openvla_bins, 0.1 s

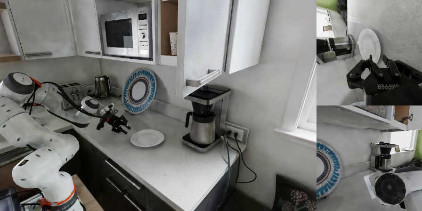R -206 167 1187, 81 58 5, -55 73 41, 40. Camera 643, -2 -93 -36

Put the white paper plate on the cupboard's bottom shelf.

131 132 129 128 128 128 116
